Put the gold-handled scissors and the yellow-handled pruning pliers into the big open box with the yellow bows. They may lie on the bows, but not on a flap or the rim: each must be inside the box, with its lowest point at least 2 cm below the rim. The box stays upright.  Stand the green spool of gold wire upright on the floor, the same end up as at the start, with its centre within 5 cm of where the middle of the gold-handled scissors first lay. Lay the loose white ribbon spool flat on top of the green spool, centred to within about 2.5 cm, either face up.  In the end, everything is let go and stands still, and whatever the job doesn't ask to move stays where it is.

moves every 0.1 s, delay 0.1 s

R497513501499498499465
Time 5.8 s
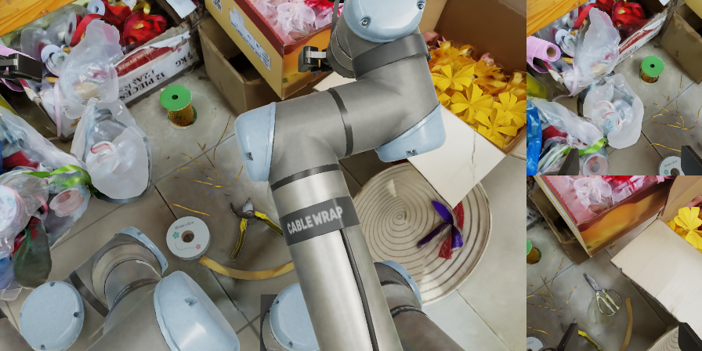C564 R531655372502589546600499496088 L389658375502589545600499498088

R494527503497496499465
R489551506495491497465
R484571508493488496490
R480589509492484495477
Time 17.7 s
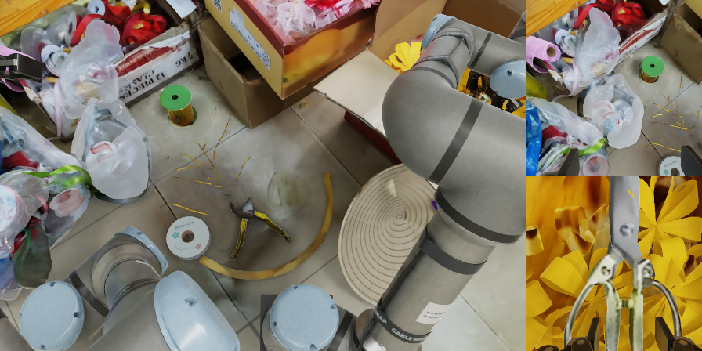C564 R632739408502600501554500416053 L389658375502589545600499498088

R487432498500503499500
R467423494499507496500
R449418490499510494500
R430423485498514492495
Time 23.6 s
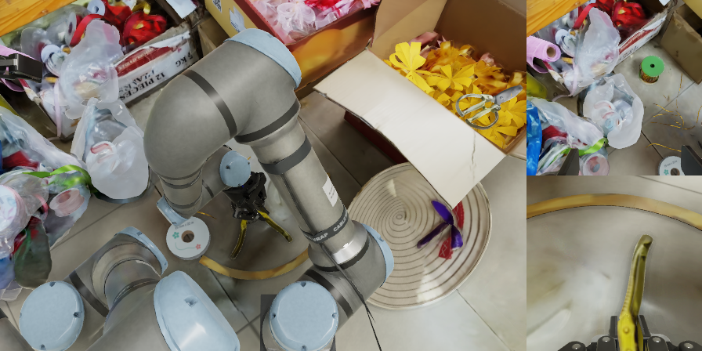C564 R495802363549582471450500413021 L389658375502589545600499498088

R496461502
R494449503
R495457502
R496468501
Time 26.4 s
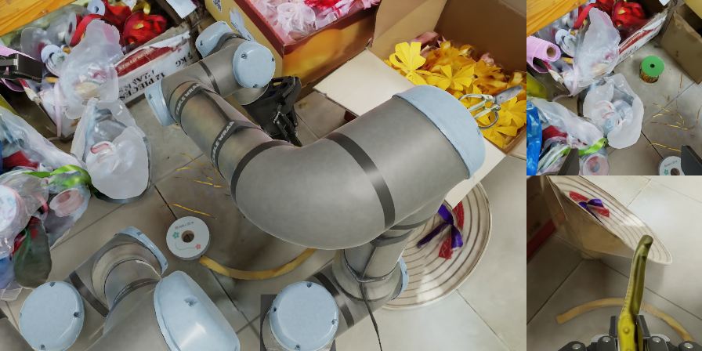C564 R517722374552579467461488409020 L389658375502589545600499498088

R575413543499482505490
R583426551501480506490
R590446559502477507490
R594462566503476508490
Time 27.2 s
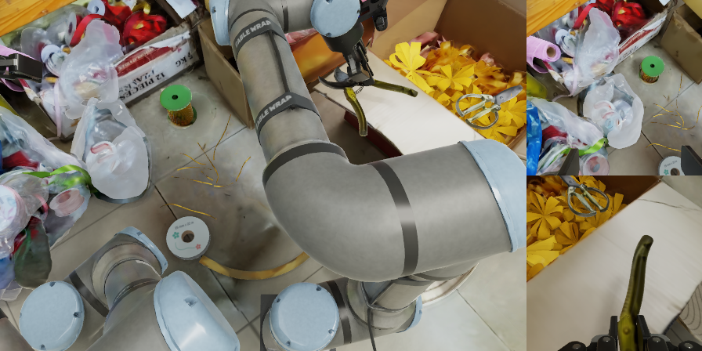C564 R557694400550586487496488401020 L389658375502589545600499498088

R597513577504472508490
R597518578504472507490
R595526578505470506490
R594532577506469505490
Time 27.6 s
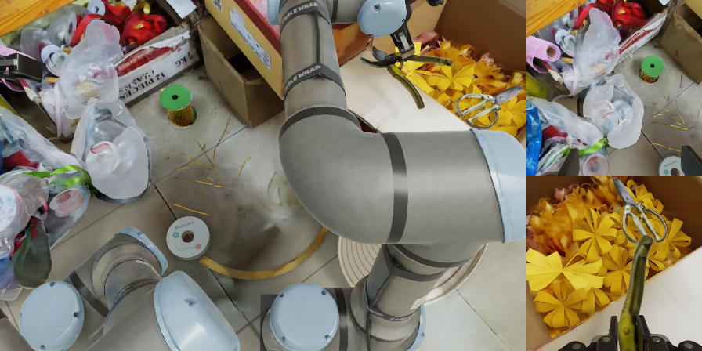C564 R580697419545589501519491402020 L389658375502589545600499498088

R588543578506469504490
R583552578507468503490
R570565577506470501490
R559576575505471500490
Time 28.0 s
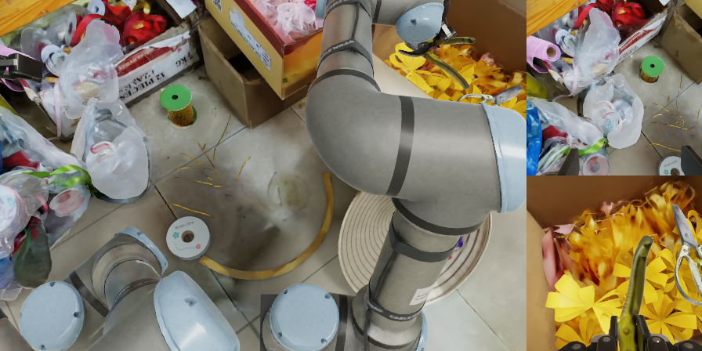C564 R601706437539591516544497410020 L389658375502589545600499498088

R544581565503476499490
R531583555502480498490
R520575540501486498490
R512566527501490498490
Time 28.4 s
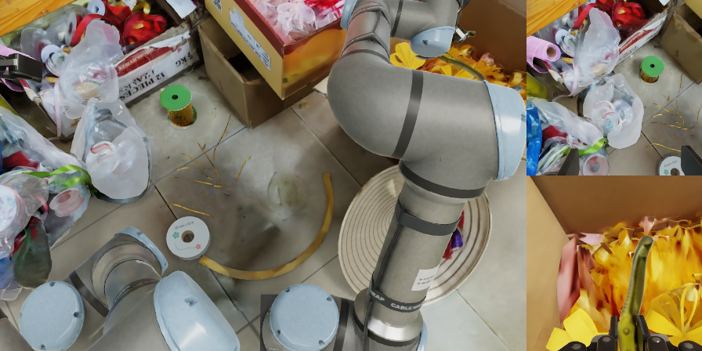C564 R613724453535590527562500421020 L389658375502589545600499498088

R507553517501494499490
R504542510501496499490
R502529505500498500528
R500520502500499500528
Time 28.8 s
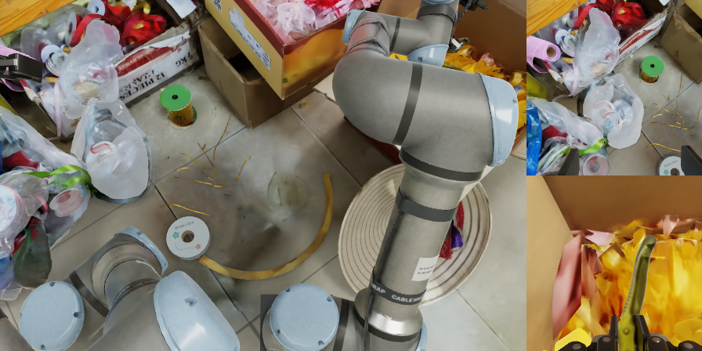C564 R616737459534589530566500425020 L389658375502589545600499498088

R499513500499499500528
R499508500500500500528
R499505500500500500523
R499503500500500500507
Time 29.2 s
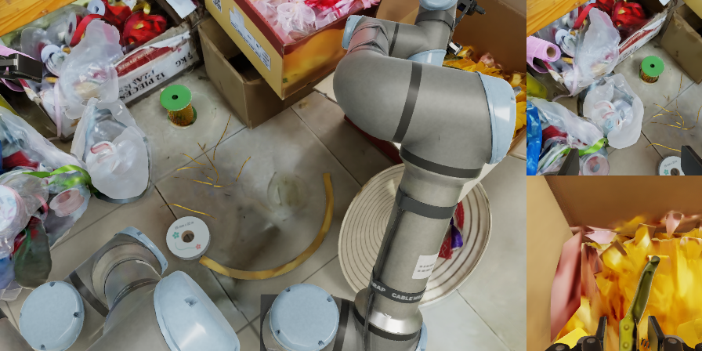C564 R616741459534589530567500426044 L389658375502589545600499498088

R499502500
R499502500
hold
hold
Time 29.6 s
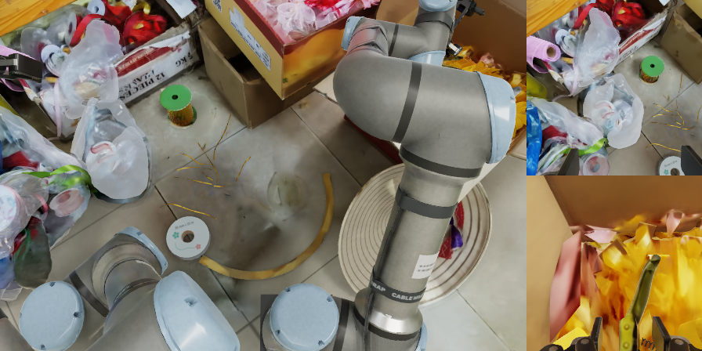C564 R616741459534589530567500426048 L389658375502589545600499498088

hold
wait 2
R500483499 L505511508500498500500
R499467498 L509521516500496500500
R502445491 L518541530500492501500
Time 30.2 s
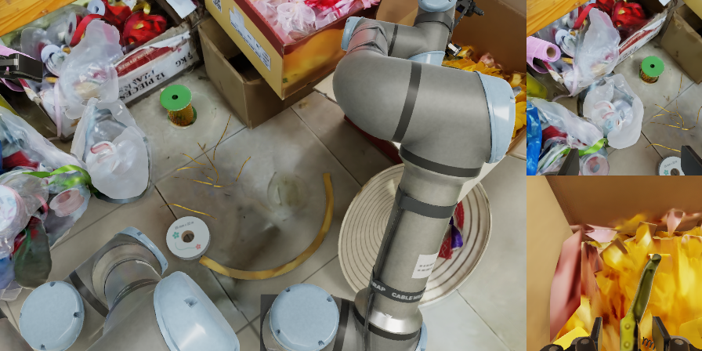C564 R615741459534589530567500426048 L389659375502589545600499498088

R504426486501499501500 L525557541501488501500
R507414467500498503500 L532571551501485502500
R509406450498498506500 L537581557502482503500
R504404433495499508500 L541586560504480503500
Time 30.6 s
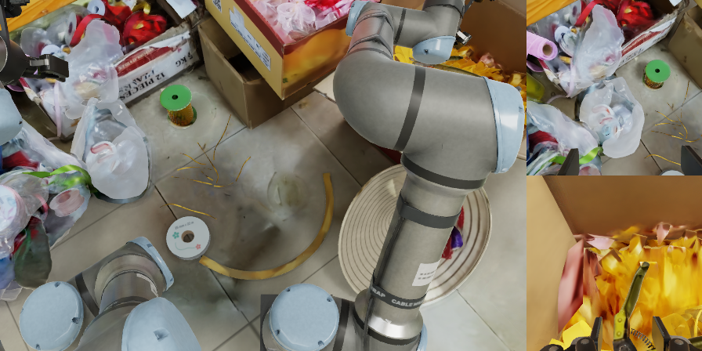C564 R616726456533590530567500426048 L394670384497589545600500507088

R497406420491500510500 L544590561505479504500
R492414419490501510540 L545591559507478505500
R488422420489501509540 L546592558508478505500
R488435432490501508540 L547593556509477506500
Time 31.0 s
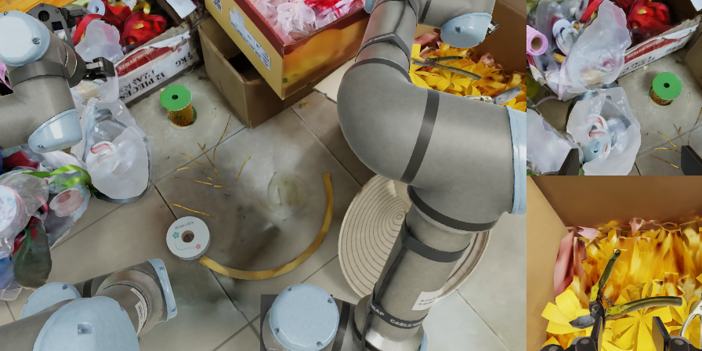C564 R615702436525594524567501426048 L405694401485587547597503526088

R489446443492500507540 L547593554510477506500
R492463460494500505528 L547594552512477507500
R495476475497500503514 L547594550513478508500
R498486486 L546595548515479509500
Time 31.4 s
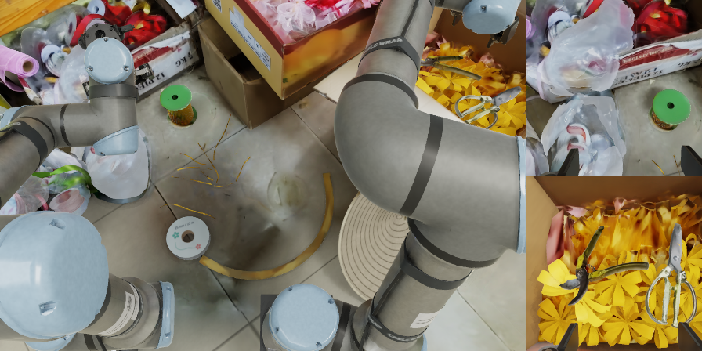C564 R613691425520596518567500426087 L415714412473583549591505542088

R499492493 L546594547516480510500
R500495496 L545594545518481510500
R500496498 L544594543519482511500
R500497499 L543593540520484512500
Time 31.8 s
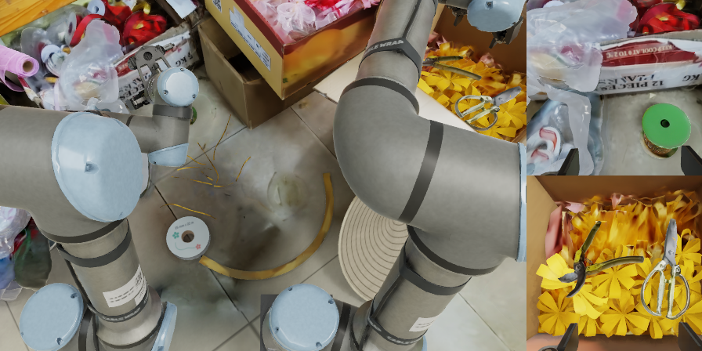C564 R612689422519597517567500426087 L426736424458574553582505557088

L542593538521485512500
L538586533519487512500
L535579529518489512500
L529565523515492510500
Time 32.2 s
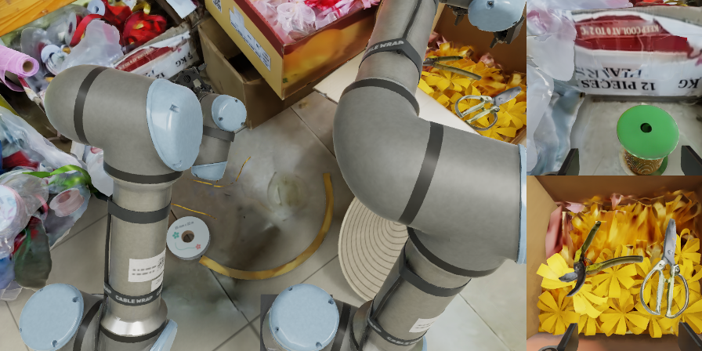C564 R612688422519597517567500426087 L435758434444560558573503568088

L524554518512494509500
L516537512508496506500
L510523507505497504500
L505513503503499502500
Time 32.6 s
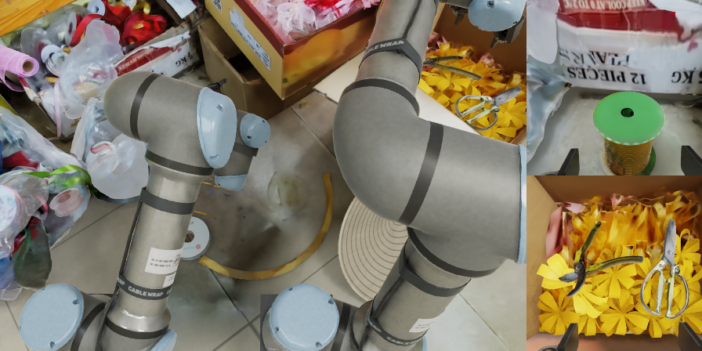C564 R612688422519597517567500426087 L442771439437549560569500572088

L503507501
L501503500
L501502500
hold
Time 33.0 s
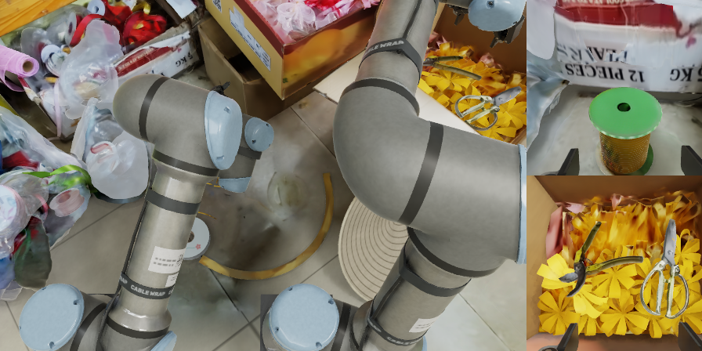C564 R612688422519597517567500426087 L442773439436547561569500573088

hold
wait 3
L493510506
L487520512
L478533521
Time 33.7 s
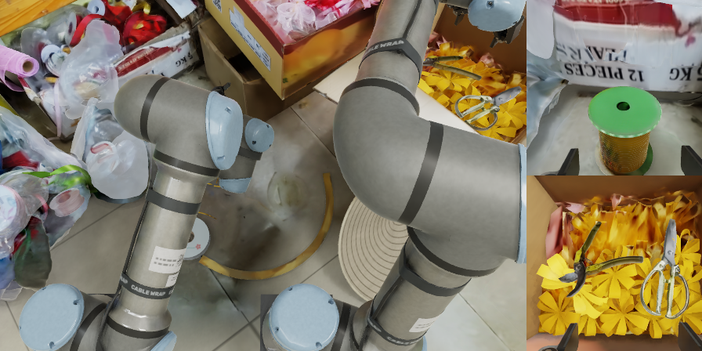C564 R612688422519597517567500426087 L442774440436547561569500573088

L470543528
L467541530
L466537530
L470529526
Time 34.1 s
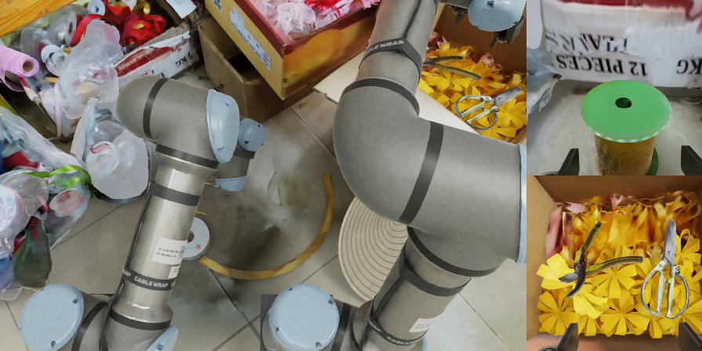C564 R612688422519597517567500426087 L437783446436547561569500573088

L474523523
L478518520
L480515518
L485511513
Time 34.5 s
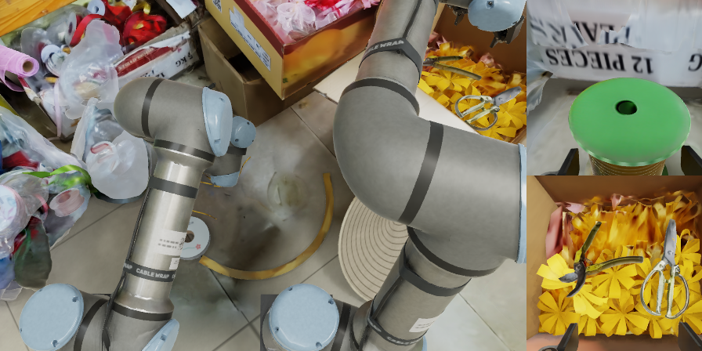C564 R612688422519597517567500426087 L430789451436547561569500573088

L490507509
L494504505500499500460
L496502503500499500460
L498501501500499500460
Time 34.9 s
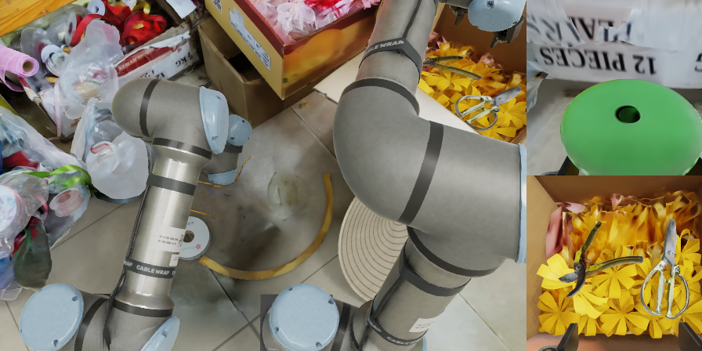C564 R612688422519597517567500426087 L428791454436547561569500573088

L498501500
L500494499500500500460
L502487497500500500460
L505474495500500500460
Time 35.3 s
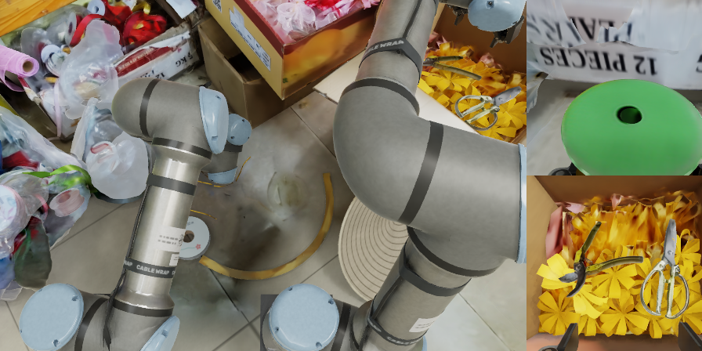C564 R612688422519597517567500426087 L427791454435547560568500573077

L507461494500500500460
L507465495
L506473496
L504483498
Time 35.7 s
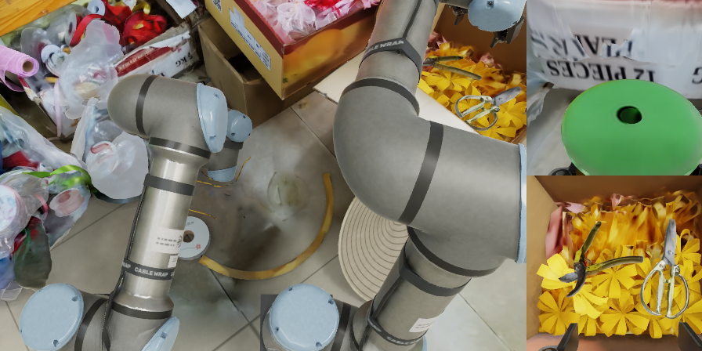C564 R612688422519597517567500426087 L428785453435547560568500573077

L503490499
L502494500
L501498500
hold
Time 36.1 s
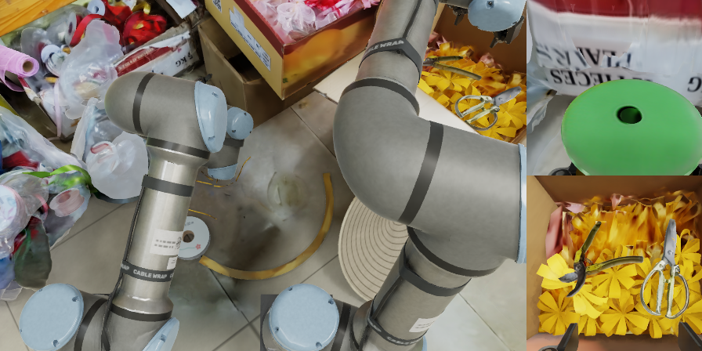C564 R612688422519597517567500426087 L429781452435547560568500573077

L500502500
L499503500
L499503500
L499503500
L499503500
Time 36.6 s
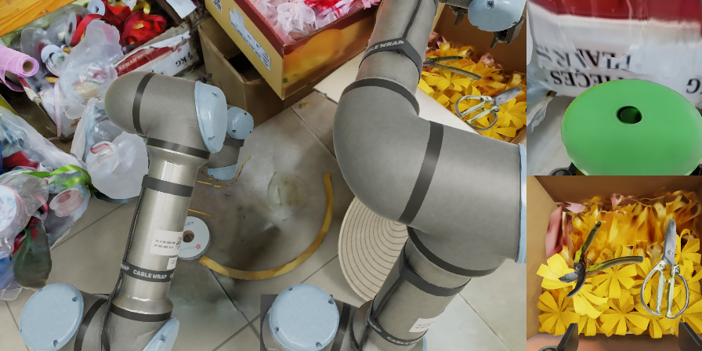C564 R612688422519597517567500426087 L429780452435547560568500573077

hold
hold
hold
hold
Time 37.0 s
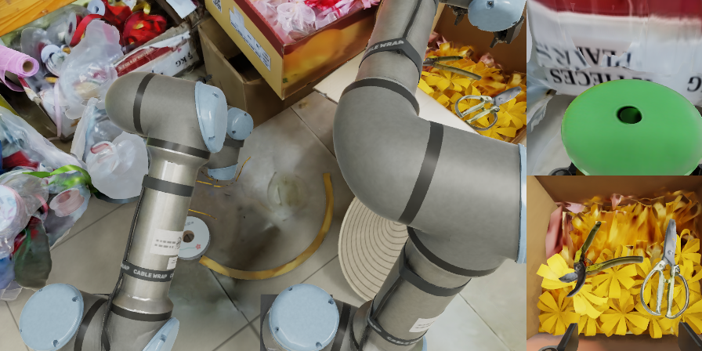C564 R612688422519597517567500426087 L429781452435547560568500573077

hold
L512499488500504500490
L524499475500509500490
L545498456500516500490
L563496442500522500490
L580496434500527500490
L591495429500530500490
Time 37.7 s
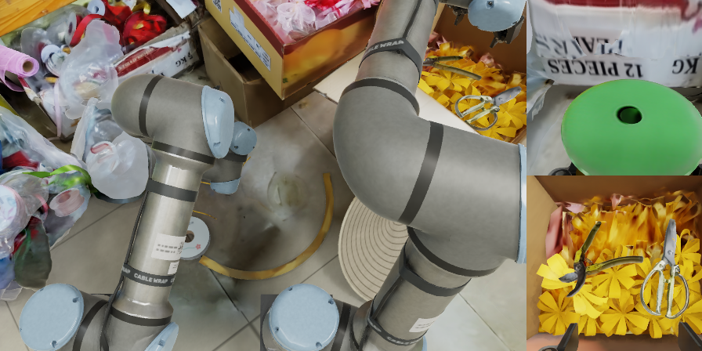C564 R612688422519597517567500426087 L438782443442547567576500565077

L600495430501532500490
L606495432501534500490
L611496439501535500490
L616496445500537500490
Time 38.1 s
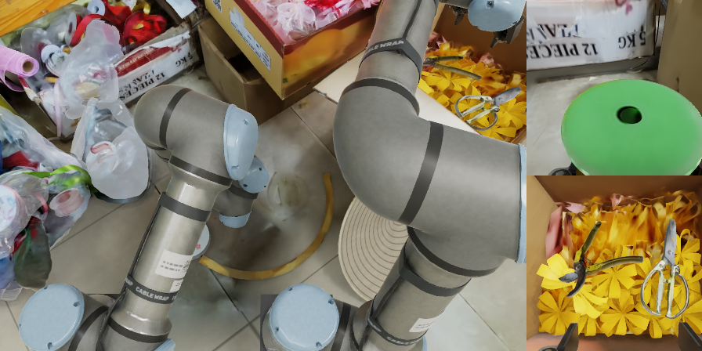C564 R612688422519597517567500426087 L460781427462547579590500543077

L618500453500537500490
L619503459500538500490
L609510467500534500490
L599515473500531500490
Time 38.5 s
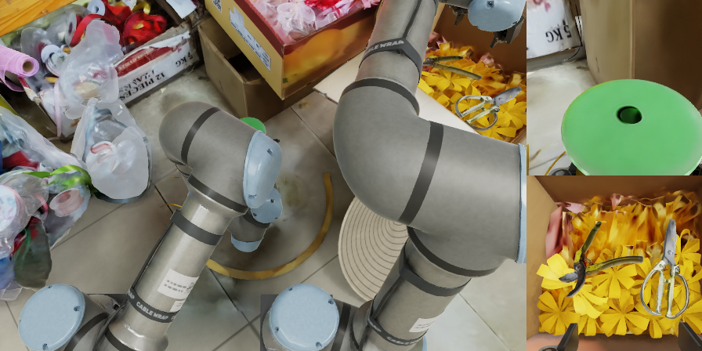C564 R612688422519597517567500426087 L488781415487547587599500514077

L576522480500524500490
L556526485500518500490
L536525490500512500490
L522523494500507500490
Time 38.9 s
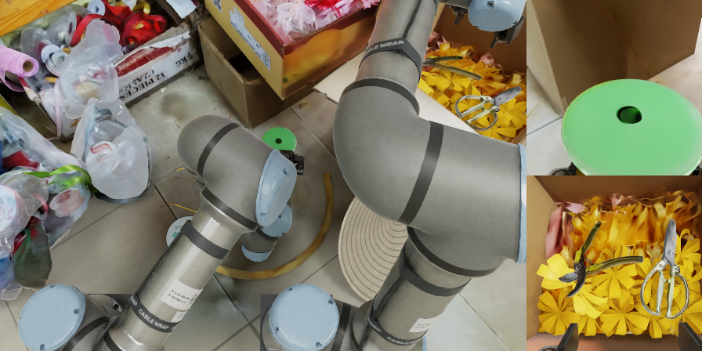C564 R612688422519597517567500426087 L507785409507547588600500492077

L512516496500504500490
L506511498
L503506498500501500514
L502503499500501499512
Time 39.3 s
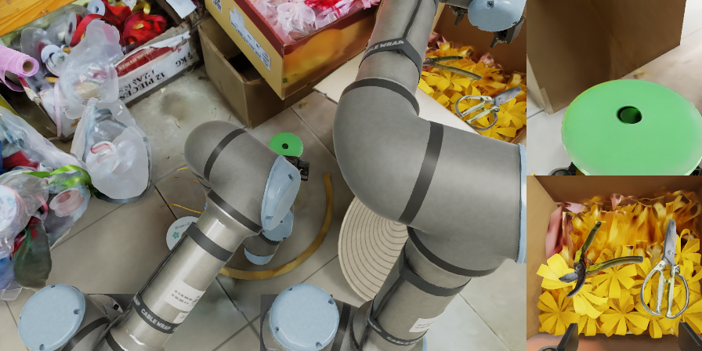C564 R612688422519597517567500426087 L511790408510547587599500488077

L501501499501500499512
L501500499501500500512
L501500499500500500512
hold
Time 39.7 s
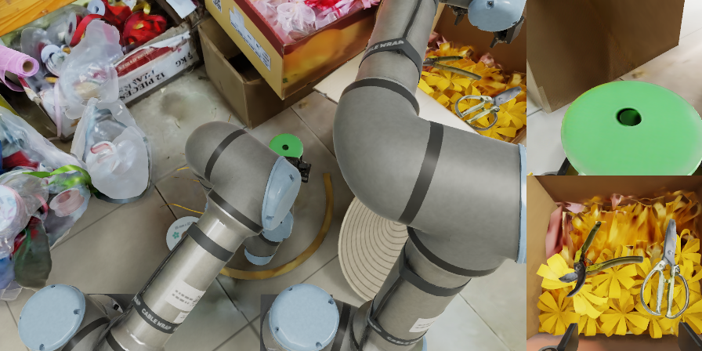C564 R612688422519597517567500426087 L511790408511547588599500488088

hold
hold
hold
hold
L500498501
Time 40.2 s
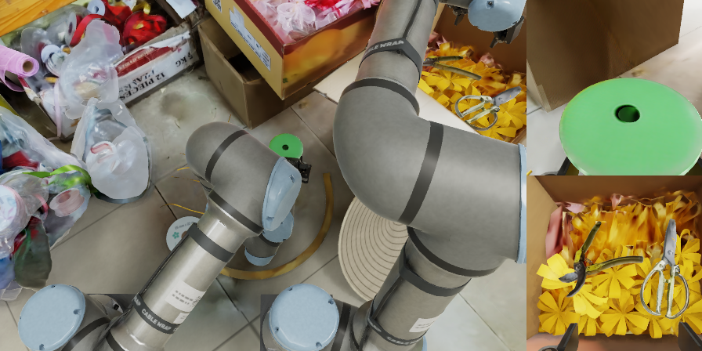C564 R612688422519597517567500426087 L512791408511547587599500488088

L500498501
hold
hold
hold
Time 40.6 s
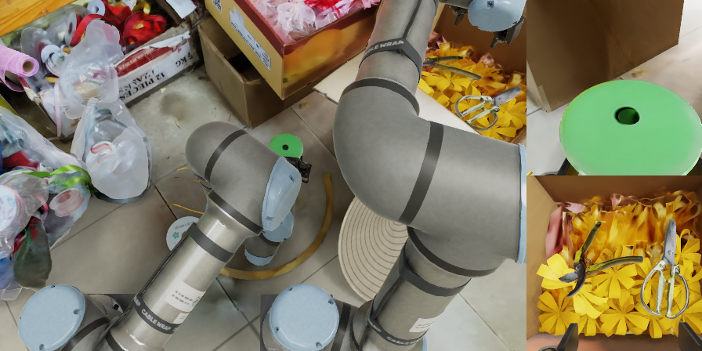C564 R612688422519597517567500426087 L512790408511547587599500488088

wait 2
L499496492
L498492483
L497484470
L496478458
L493475453497500501500
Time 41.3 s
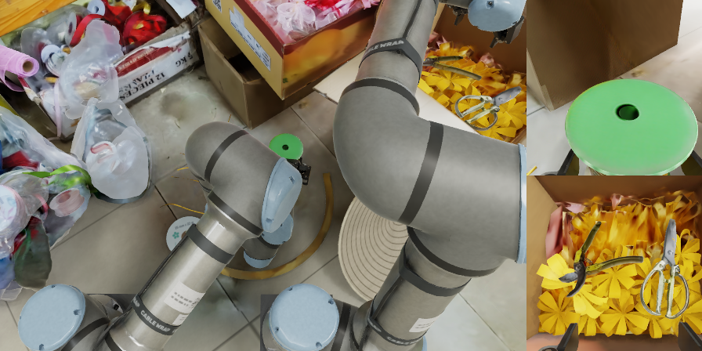C564 R612688422519597517567500426087 L511789404511547587599500488088

L490474451493499502500
L483482459485497505500
L477490468476495508500
L468498470471492513460
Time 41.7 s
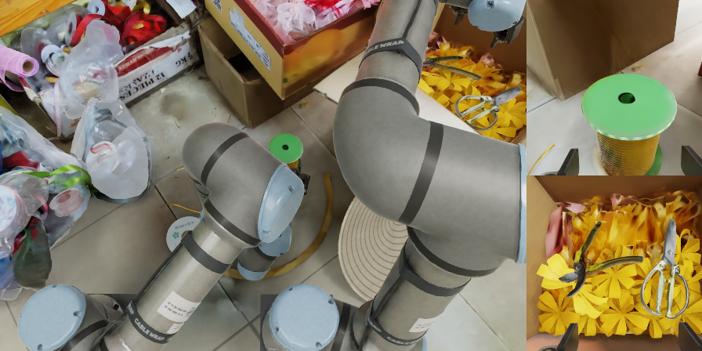C564 R612688422519597517567500426087 L509783394509552585599501488088

L462504469467489517460
L455509461467486521460
L451511453468485525490
L447512444470484528460
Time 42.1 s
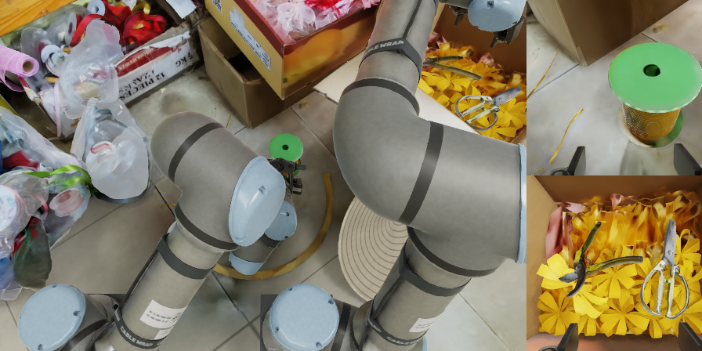C564 R612688422519597517567500426087 L501783387495572569599512495070

L445512438471485531466
L443511433472486534480
L442510430473488536481
L443507428474489538486
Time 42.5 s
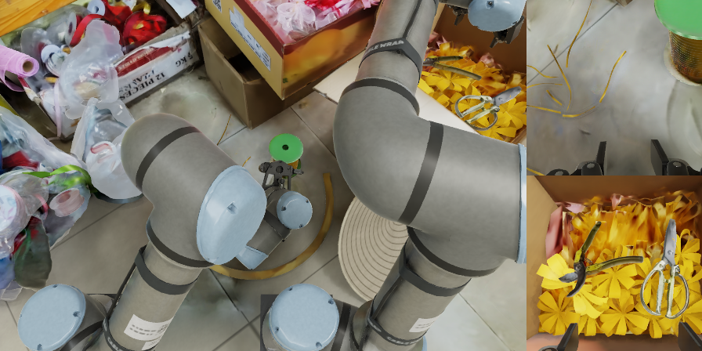C564 R612688422519597517567500426087 L487787373467582547593536501038

L443505427475491539500
L447503431477493538500
L452501435479495536500
L460500446483497531500
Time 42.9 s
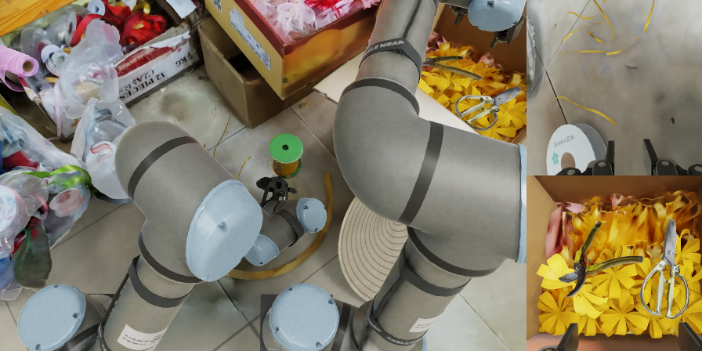C564 R612688422519597517567500426087 L474789356439575526577563498028

L466500454486499526500
L477499468490500518500
L486500480494500512500
L492500489496500507500
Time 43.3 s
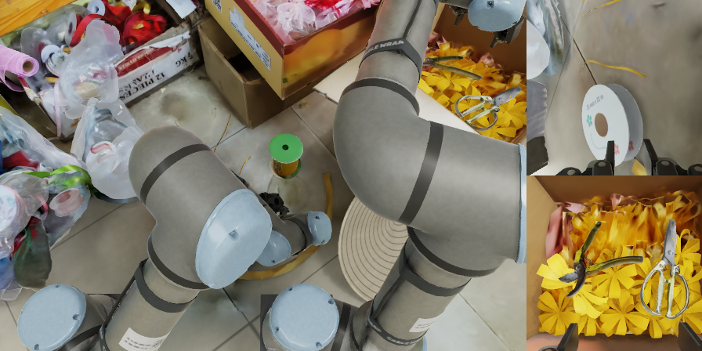C564 R612688422519597517567500426087 L465789345423562516561578491028

L496500495498500503500
L498500497
hold
hold
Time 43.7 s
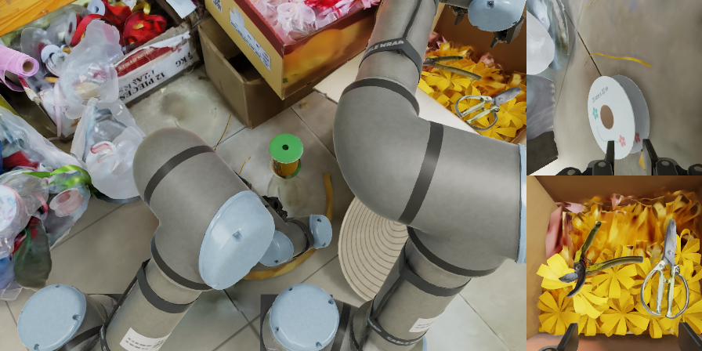C564 R612688422519597517567500426087 L464789343421559515558581489028

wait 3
L491508502
L483516505
L475522507
L470525508
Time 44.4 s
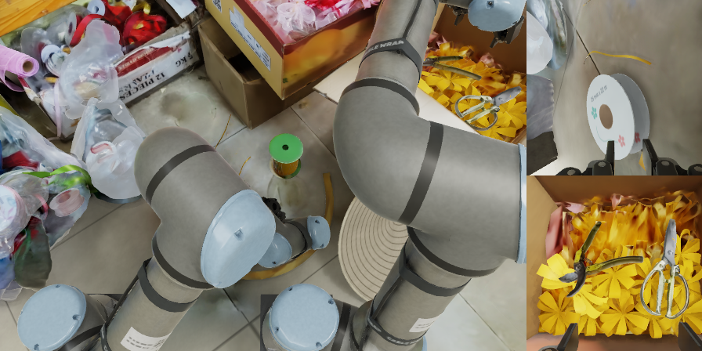C564 R612688422519597517567500426087 L461791343421559515558581488028

L472522507
L476518506
L480515505
L482513505
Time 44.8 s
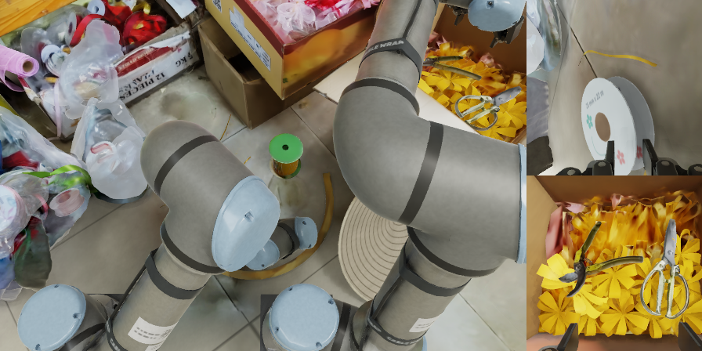C564 R612688422519597517567500426087 L456796345421559515558581488028

L487509504
L491506503
L495503502501501501472
L498501501501501501472
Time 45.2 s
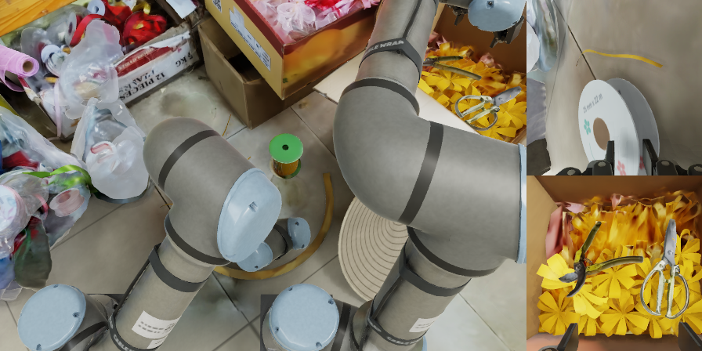C564 R612688422519597517567500426087 L452799345421559515558581488028

L499500501501500501472
hold
L501499500500500500482
L501499500500500500486
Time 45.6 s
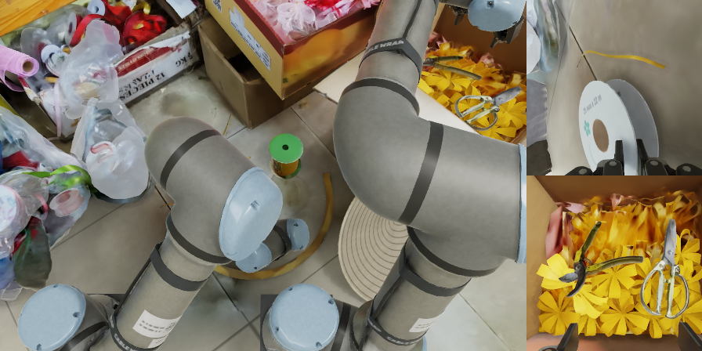C564 R612688422519597517567500426087 L451799346420558516557581489015

L501495500500500501486
L501491500500500503486
L501482500501500506490
L501474501502500508490
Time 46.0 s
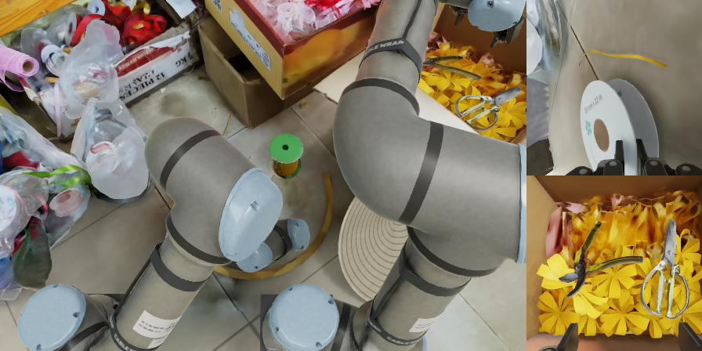C564 R612688422519597517567500426087 L451798345420557516556582489014

L501462501502500513490
L501452501503500516489
L501450501503500517491
L500450501503500517493
